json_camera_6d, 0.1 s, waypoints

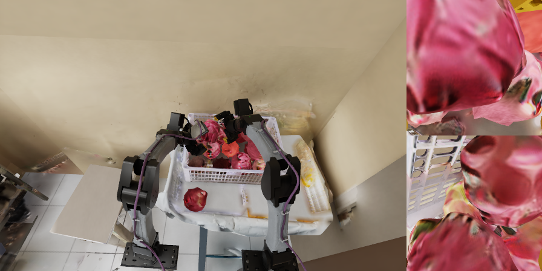R 88 -33 939, -47 8 88, 41 90 14, 92. L -16 20 925, 62 8 78, 46 76 -45, 93. Camera 885, 2 -62 -78
{"right": {"position": [0.088, -0.033, 0.939], "rotation": [0.779, -0.431, 0.455, 0.414, 0.899, 0.141], "gripper": 0.092}, "left": {"position": [-0.016, 0.020, 0.925], "rotation": [0.631, -0.639, -0.439, 0.462, 0.765, -0.448], "gripper": 0.093}}

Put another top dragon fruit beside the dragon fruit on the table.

{"right": {"position": [0.080, -0.049, 0.944], "rotation": [0.727, -0.495, 0.475, 0.434, 0.868, 0.239], "gripper": 0.093}, "left": {"position": [-0.019, 0.004, 0.923], "rotation": [0.616, -0.637, -0.463, 0.515, 0.771, -0.375], "gripper": 0.093}}
